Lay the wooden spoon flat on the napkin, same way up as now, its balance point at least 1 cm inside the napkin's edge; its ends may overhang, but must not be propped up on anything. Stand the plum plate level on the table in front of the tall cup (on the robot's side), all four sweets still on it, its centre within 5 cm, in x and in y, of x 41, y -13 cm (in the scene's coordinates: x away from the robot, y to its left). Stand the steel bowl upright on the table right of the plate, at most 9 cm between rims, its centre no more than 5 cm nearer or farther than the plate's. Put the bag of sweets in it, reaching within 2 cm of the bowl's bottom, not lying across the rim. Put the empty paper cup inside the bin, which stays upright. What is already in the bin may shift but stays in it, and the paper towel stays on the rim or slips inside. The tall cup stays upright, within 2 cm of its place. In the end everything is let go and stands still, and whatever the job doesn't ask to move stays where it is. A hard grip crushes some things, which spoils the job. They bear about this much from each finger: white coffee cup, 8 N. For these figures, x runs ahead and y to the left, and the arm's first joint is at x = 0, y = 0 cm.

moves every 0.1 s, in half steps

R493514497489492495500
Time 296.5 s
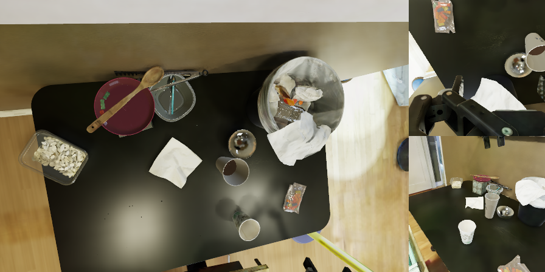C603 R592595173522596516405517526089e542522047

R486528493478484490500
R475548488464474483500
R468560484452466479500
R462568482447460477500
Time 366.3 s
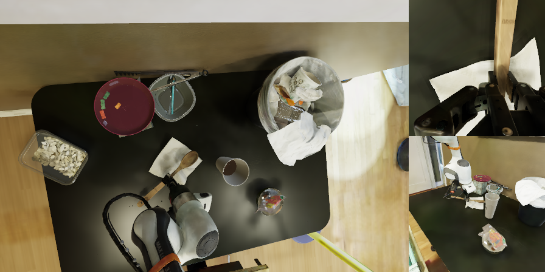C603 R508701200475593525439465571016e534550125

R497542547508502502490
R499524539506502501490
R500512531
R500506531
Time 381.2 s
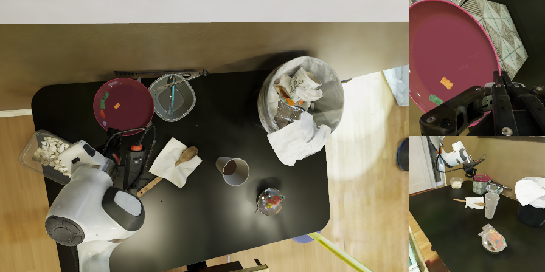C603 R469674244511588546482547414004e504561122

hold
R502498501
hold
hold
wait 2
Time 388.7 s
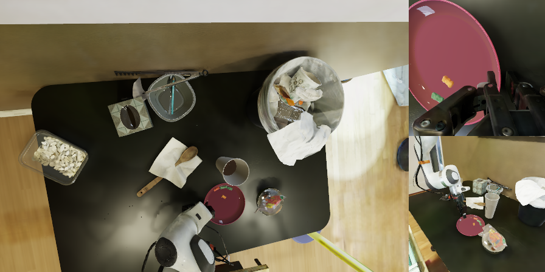C603 R546706167548588498412548503019e504549111

R488470492
R478440490497498496500
R469412490499500497540
R464394487500500500540
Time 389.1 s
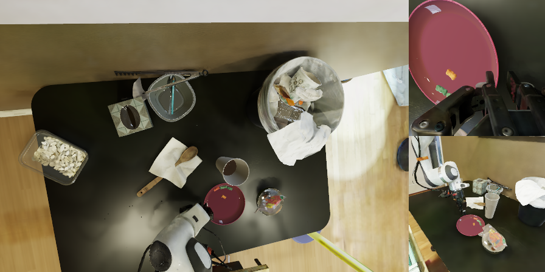C603 R543699168549587498413549503026e505545107

R469374485499500502540
R479358483499500502540
R487364485499500502540
R492376485499500502540
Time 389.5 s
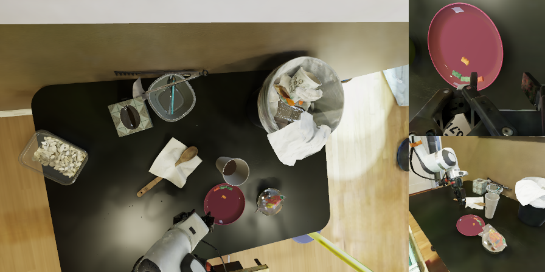C603 R539680168549587498413549503062e514533095

R496402489501500503531
R499424493503500499522
R503446495503500499513
R504460497
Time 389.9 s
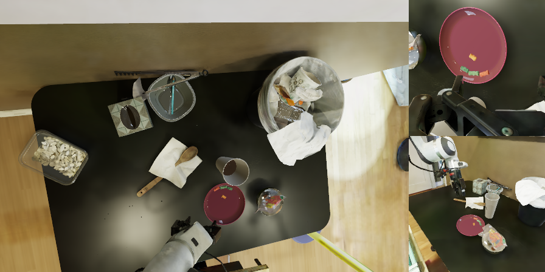C603 R537669167547588497412547503089e525526088

R504480497
R505496498501500498500
R507502499
R509502500
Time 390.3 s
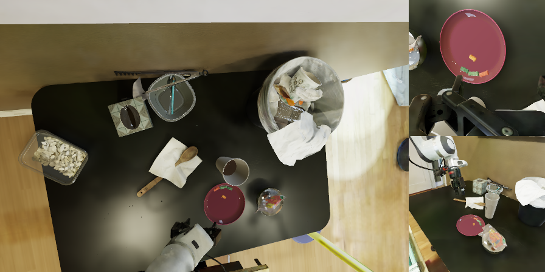C603 R537668167547588496412547503089e528526087

R508500502
R507500503
R507500503
R507500503
R507500503
R506500505
R505500504
R503500504
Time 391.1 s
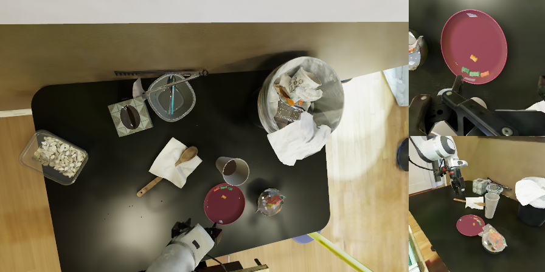C603 R537668167547588497412547503089e528526087

hold
hold
hold
hold
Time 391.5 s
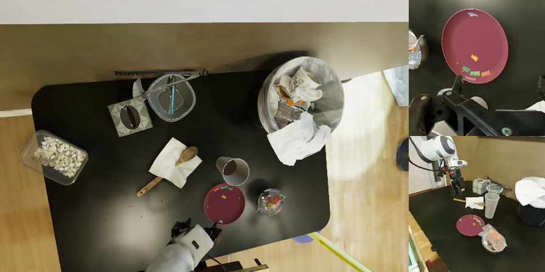C603 R537668167548588497412548503089e527526087

hold
hold
hold
hold
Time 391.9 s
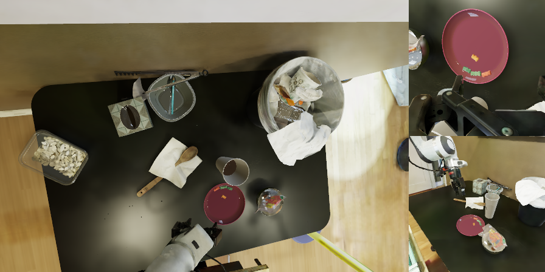C603 R538668167548588497412548503089e527526087

hold
hold
hold
hold
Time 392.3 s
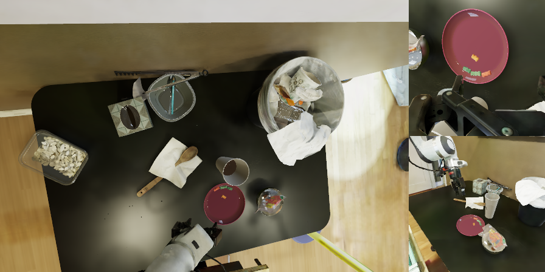C603 R538668167548588497412548503089e527526087

hold
hold
hold
hold
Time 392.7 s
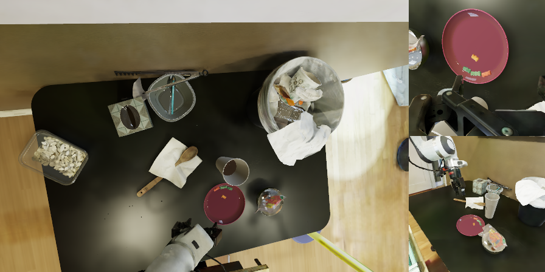C603 R538668167548588497412548503089e527526087

done
